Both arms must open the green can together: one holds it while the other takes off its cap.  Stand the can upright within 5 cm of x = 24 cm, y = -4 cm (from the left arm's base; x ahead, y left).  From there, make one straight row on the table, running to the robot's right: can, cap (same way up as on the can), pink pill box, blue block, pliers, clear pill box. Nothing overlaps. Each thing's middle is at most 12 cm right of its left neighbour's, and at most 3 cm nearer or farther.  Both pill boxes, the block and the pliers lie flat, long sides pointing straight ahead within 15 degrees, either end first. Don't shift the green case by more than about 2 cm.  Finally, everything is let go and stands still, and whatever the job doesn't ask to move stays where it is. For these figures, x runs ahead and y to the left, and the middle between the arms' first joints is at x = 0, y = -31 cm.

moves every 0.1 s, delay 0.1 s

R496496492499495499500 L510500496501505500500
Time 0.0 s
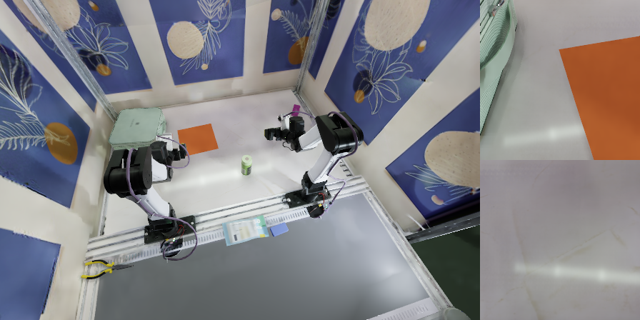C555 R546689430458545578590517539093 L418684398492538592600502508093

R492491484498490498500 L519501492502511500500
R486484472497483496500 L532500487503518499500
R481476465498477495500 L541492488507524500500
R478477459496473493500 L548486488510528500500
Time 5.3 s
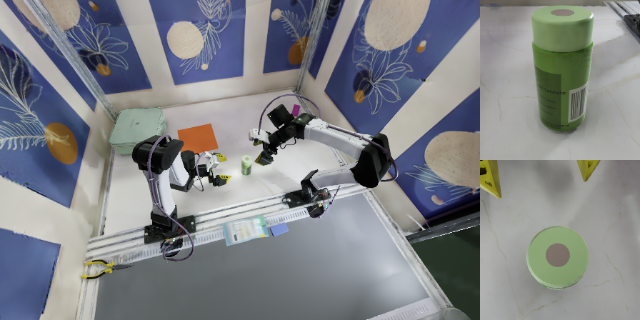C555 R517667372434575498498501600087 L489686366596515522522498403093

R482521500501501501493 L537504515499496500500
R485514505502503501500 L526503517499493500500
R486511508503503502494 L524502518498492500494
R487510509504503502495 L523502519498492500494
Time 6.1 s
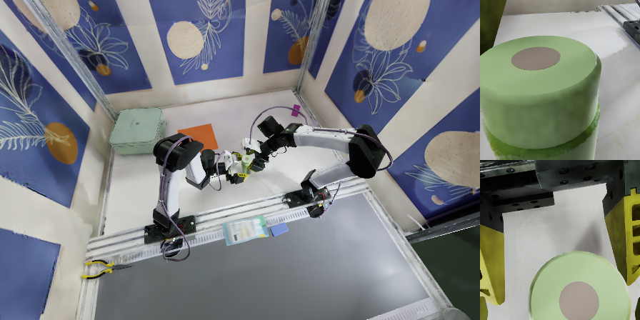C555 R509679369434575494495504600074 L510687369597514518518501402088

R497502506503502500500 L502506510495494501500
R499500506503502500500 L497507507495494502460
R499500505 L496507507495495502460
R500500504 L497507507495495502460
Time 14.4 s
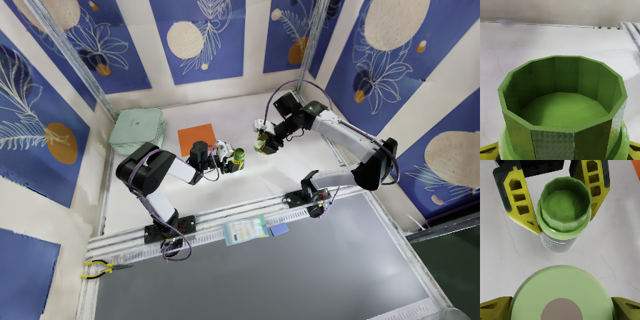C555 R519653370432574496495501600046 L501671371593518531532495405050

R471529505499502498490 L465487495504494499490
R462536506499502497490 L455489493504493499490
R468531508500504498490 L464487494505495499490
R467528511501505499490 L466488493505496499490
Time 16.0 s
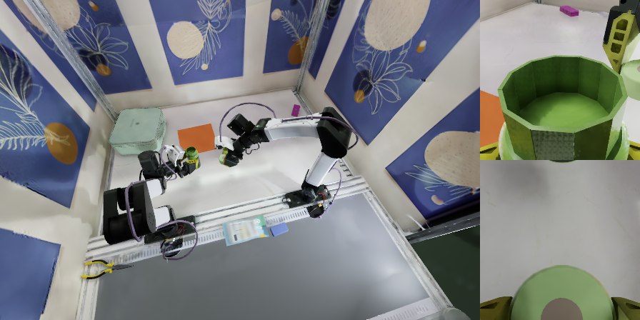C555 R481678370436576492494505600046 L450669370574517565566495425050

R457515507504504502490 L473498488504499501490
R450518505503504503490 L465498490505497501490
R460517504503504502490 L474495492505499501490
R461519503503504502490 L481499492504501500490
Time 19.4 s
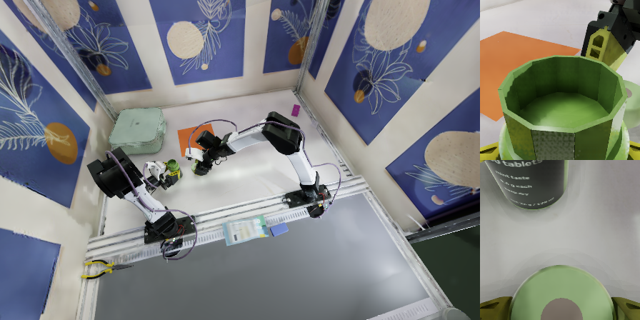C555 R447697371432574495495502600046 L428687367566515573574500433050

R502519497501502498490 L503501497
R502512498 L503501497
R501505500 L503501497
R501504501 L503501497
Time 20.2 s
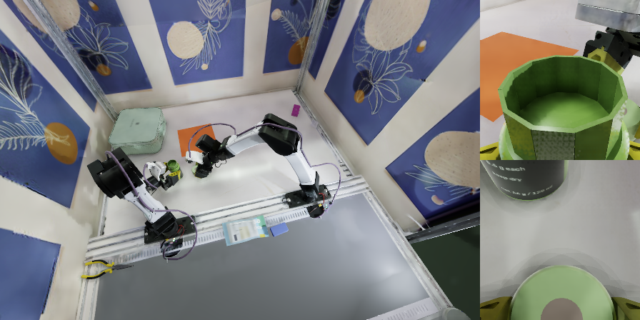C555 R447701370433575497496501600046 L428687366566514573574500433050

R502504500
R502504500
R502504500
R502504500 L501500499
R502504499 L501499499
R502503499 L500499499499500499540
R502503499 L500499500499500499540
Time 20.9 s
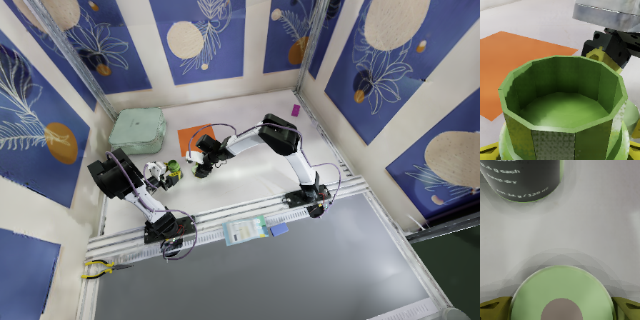C555 R447701370433574497496501600046 L429687366566515573574499433053

R502504499 L499499501500500500533
R503503499 L498497502
R502503499 L499497502
R502504499 L499496501
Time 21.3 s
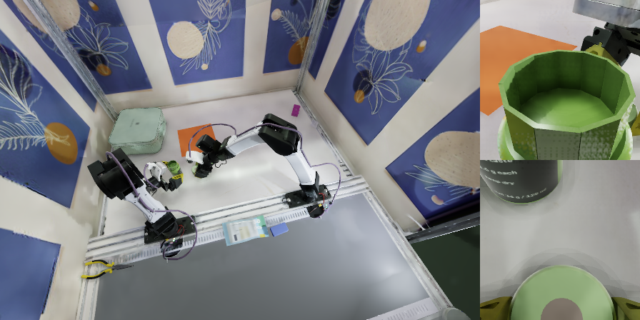C555 R447701370433574497497501600046 L429688365566516573575497434088

R503504499 L499496502
R503502499 L492489496502495501500
R503501499 L485483489501490502500
R503501499500500498522 L478475482499484503500
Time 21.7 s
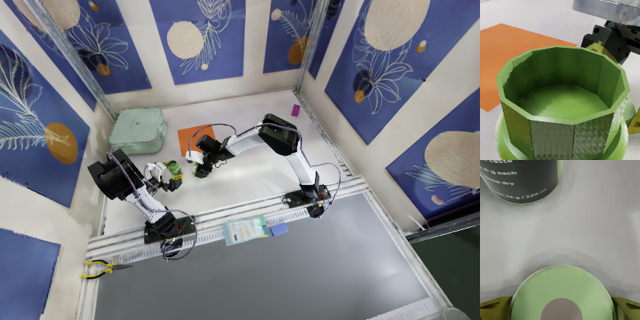C555 R447701370433574497497501600046 L428687364563517575577497436088

R503501499500500498522 L477472477498482503500
R503501499500500498519 L487481481497487501500
R503488499 L488484481494487500500
R502476498 L485484481493486500500
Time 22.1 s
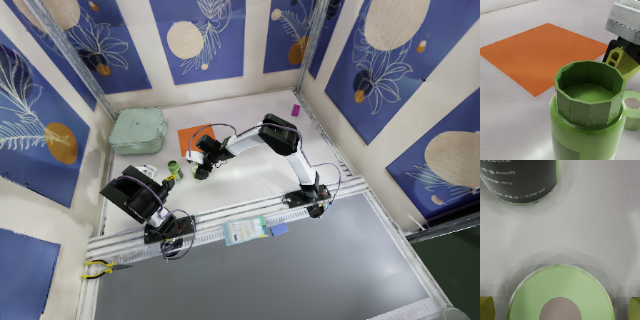C555 R447701371433574497497501600067 L420680358546521586588499453088

R508463502500502498500 L476483479492482503500
R512450507500504498500 L476484480491482504500
R511449507500504500500 L486490486493489503500
R515450517501508501500 L488492487493490502500
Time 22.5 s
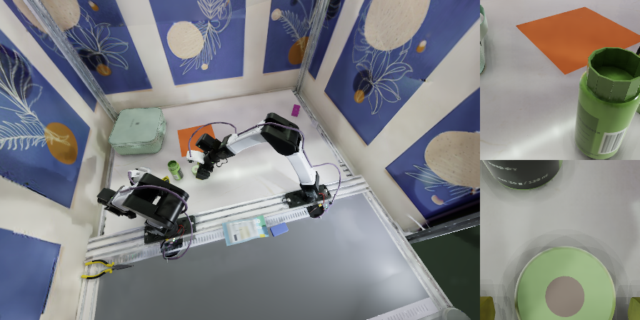C555 R450699370437577497498502600067 L413677351527530592596497473088

R522456525501511501500 L486493487493490502500
R530462531501514500500 L481491485494488504500
R539469536501517499500 L481490485494488505496
R543476536500517498500 L482491485493488504500
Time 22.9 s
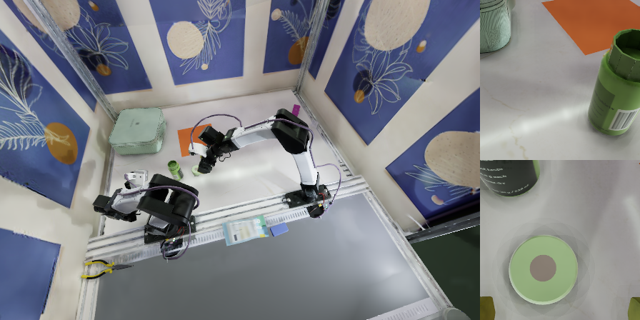C555 R453691373436577502504502600067 L410678347516537592599494485088

R544480535500517497500 L482491484493488504500
R533481526500513499500 L485490489495492504500
R533481525500513499500 L485490488495492503500
R535480527500514499500 L485490487494491504500
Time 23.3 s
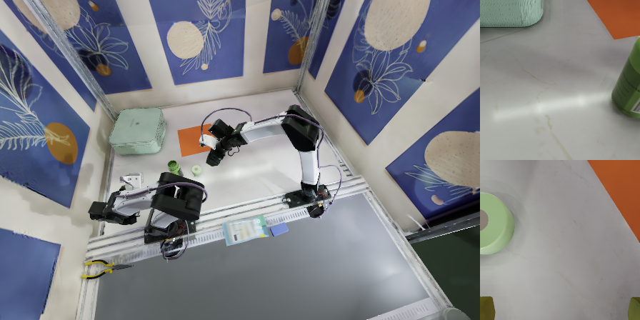C555 R465689384441580512522501598067 L405678342501545589600494502085

R541480531500516498500 L482490483493489505500
R533480526500513499500 L485490488495492505500
R534481525500513499500 L486491487495492503500
R537483525500514499500 L485491485495491502500
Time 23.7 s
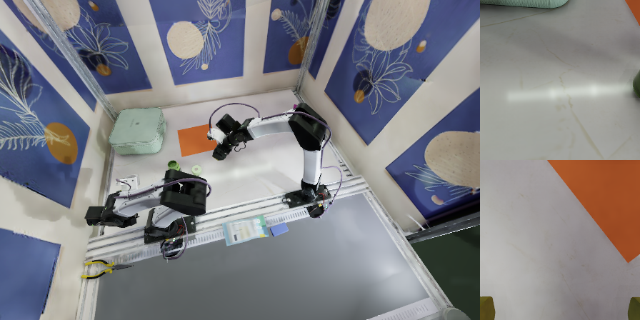C555 R474688392445581519534501594067 L402678337491551585599494514085

R543484529500516498500 L482490482493488503500
R535483524500513499500 L485489487495492504500
R534483524500513499500 L486489486494492503495
R537484523499513498500 L485490483494489501495
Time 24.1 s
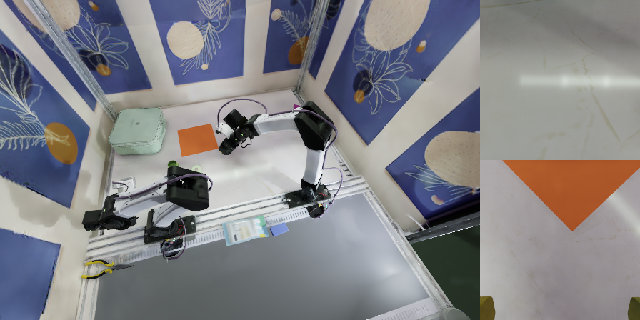C555 R483687399449582525546501589067 L399679332482557580597496525084

R544485527499516497500 L482490479493487501500
R537485522500513498500 L486490485495490501500
R537485521500513498500 L486490484495490500500
R539486521499513498500 L485490482495488500500
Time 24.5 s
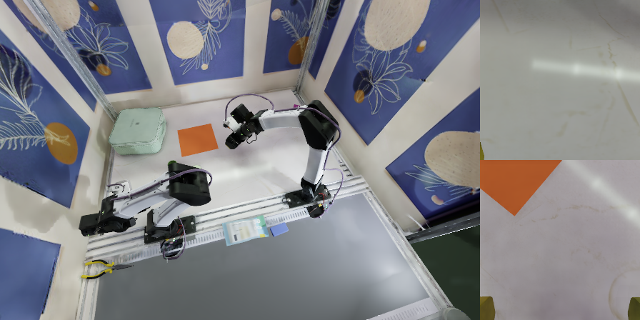C555 R492686407455584530557501582067 L396679327475563574593495536081

R545486526499516498500 L483490478493486500500
R537486520499513499500 L486490483495490501500
R537485519499513498500 L486490482494489500500
R538486519499513498500 L485490480494488500500
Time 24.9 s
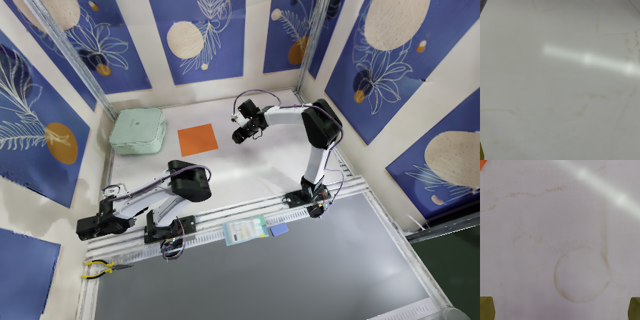C555 R502686415461585534568501574067 L393680322468568566588495547081

R543485525499515498500 L484490476493486499500
R535483521500512499500 L486490481495489501500
R534481521500512499500 L486490480495489500495
R534479523500513500500 L485490479494488500495
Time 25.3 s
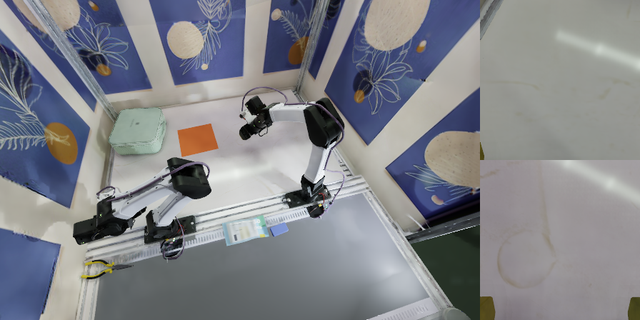C555 R511688420468588536576501565067 L391680317464572559582495557081

R539478529500515500500 L484490475493486499500
R531478525501513500500 L485489480494489501500
R530481524501512499500 L484490477494488500500
R532485523499513499500 L483490475494487500500
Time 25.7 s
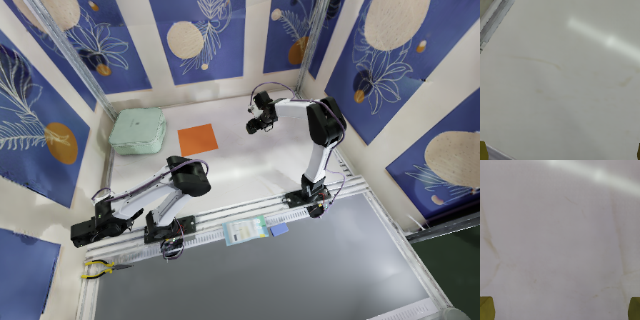C555 R521686428473588539584501555067 L390680311461577551575494566076

R539487528498515498500 L482490471493485500500
R533490523498513498500 L483490476494489501500
R533492521497513498500 L483490475493488501500
R535493521496513498500 L482489473493487501500
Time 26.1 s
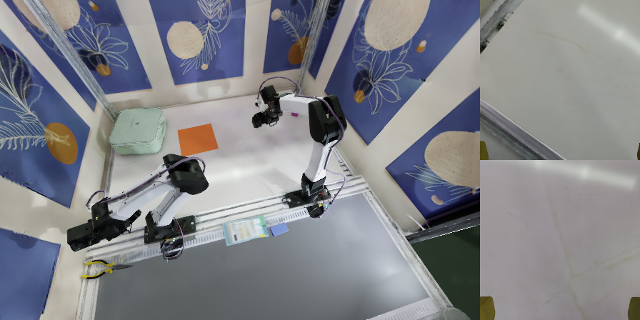C555 R530684436479589541590501543067 L389681306461582542565492576076

R541492527496516498500 L481489468492485500500
R534492521497513498500 L481488473493488502500
R534493519497513498500 L482489473493488501495
R534493519496513498500 L482490471493487501495
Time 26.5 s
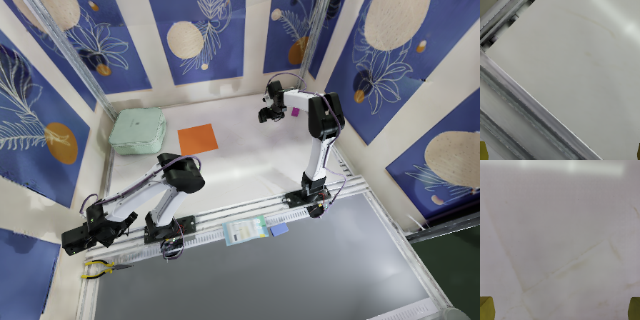C555 R539684443485590541595501531067 L388682300462586534554491583075

R541493526496515498500 L482490467492485500500
R535493520497513498500 L482489472493488502500
R535494517496513498500 L483489471493488501500
R536494517495513498500 L483489469493487501500
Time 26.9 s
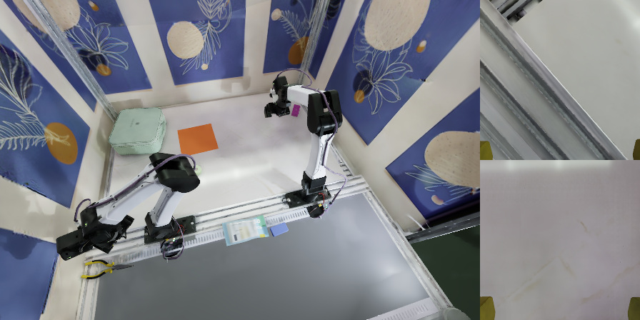C555 R548684451491591541598501518067 L388683294464589527543490590072

R541494523495515499500 L483489466492485500500
R536494517496513499500 L483489471493488501500
R537495514495514498500 L484489471493488501500
R536496515494514499500 L485490468493486500500
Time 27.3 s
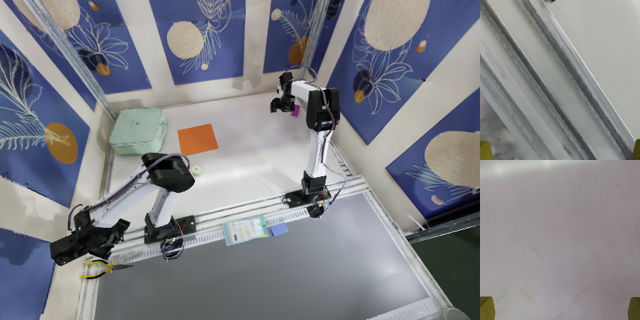C555 R558684459496592539600501506067 L387684289467592520532491594072

R541495521495516499500 L485491465493485499500
R537496513495513499500 L485490470493488501500
R538497511494513499500 L485491470493488500495
R537497512494514499500 L487492469493487499495
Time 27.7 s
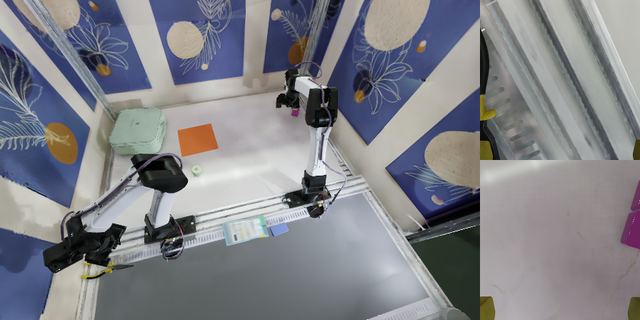C555 R566685466501592538600502494067 L387685283472595515521491597072

R540497518494515499500 L487492466494485499500
R536499509494513499500 L487492470494487500500
R533502504493512499500 L487493471494489501500
R528503500493510499500 L487495473494490501500
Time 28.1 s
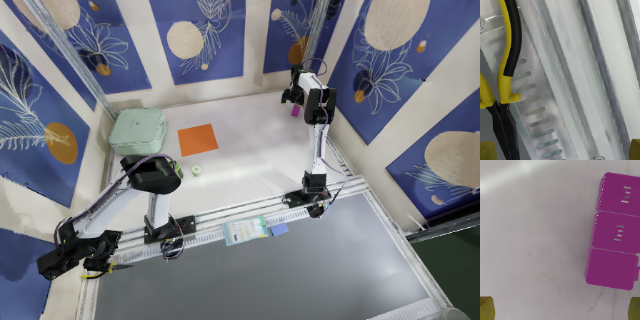C555 R576685475505593536598502481067 L388686277477597510507491599067

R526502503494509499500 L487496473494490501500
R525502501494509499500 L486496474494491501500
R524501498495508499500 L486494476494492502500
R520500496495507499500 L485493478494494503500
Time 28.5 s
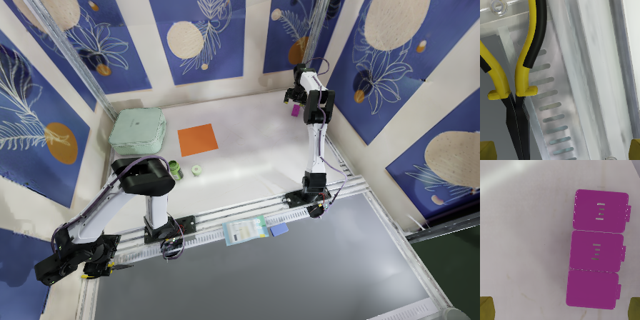C555 R580687479507594533597502474067 L388688274481598508499491600067

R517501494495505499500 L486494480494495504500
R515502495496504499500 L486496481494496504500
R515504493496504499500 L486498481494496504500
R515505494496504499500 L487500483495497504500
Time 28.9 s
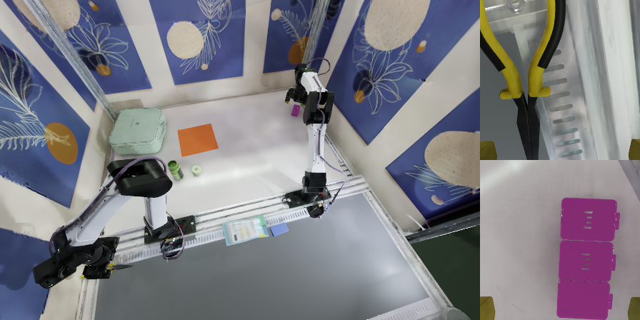C555 R582688479508595531596502471067 L388689272482598506495493600067

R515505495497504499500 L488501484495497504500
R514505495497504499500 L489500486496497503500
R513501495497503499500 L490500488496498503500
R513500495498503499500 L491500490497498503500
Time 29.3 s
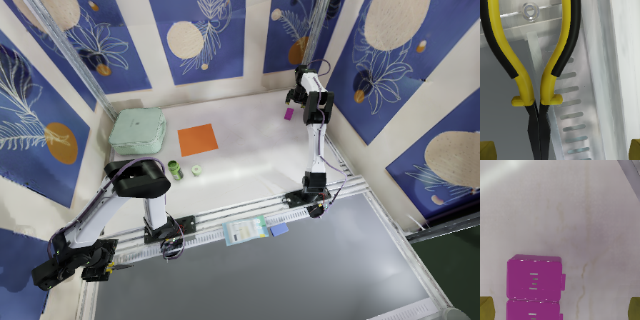C555 R583690479508595530595502470067 L387690270481598505493494600067

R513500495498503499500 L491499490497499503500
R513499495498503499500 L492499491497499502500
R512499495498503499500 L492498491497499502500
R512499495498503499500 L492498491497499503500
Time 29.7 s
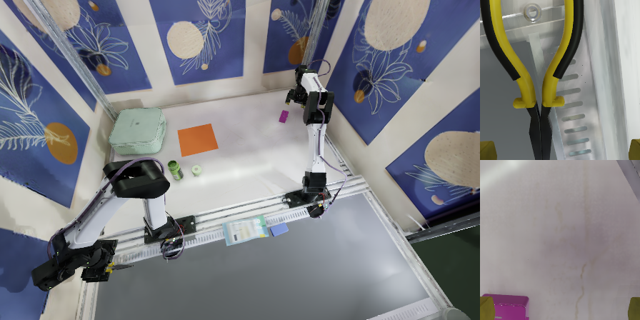C555 R583690479508595530595502469067 L387690270481598505493494600067

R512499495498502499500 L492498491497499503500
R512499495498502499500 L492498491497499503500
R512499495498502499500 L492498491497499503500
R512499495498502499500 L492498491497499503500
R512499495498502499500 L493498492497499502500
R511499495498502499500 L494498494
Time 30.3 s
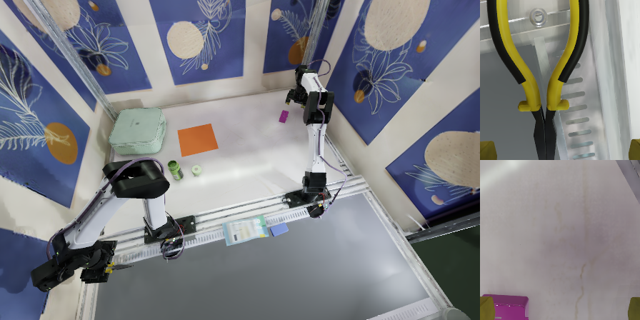C555 R583690479508595530595502469067 L386690269480598503493495600067

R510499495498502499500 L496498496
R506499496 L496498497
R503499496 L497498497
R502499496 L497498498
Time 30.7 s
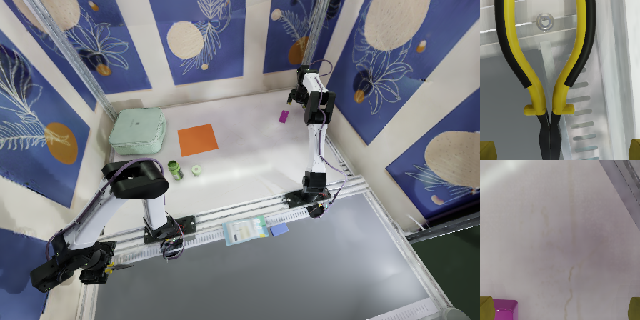C555 R586690479509595530595501468067 L386690268480598502492496600067

R502499496 L497498498
R502499496 L497498498
R502499496 L497498498
R502499496 L497498498
R502499496 L497498498
R502499496 L497497498
R502499496 L497497498
R502499496 L498497498
R491496489495501500500 L497497498
R480494482492501501500 L497497499
R468491476489502502500 L497497499
R461490473488501503500 L497497498
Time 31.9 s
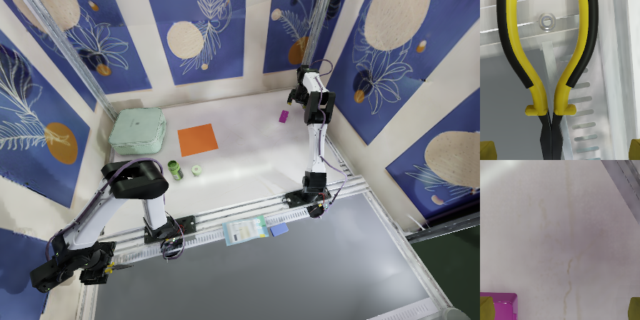C555 R585689477509596527594501466067 L386690268480598502491496600067

R459492472487501503500 L498497498
R471497476489501502500 L497497498
R478501477489502502500 L497497499
R481504477490502503500 L497497499
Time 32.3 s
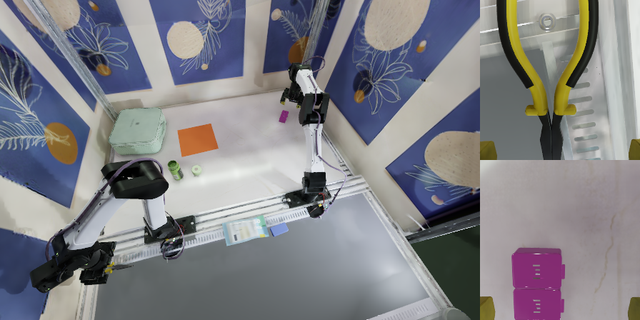C555 R574686473507598521594500466067 L386690268480598502491496600067

R480503480491501503500 L497497498
R479502482492501503500 L498497498
R478502482492500503500 L497497498
R481501485493500503500 L497497499
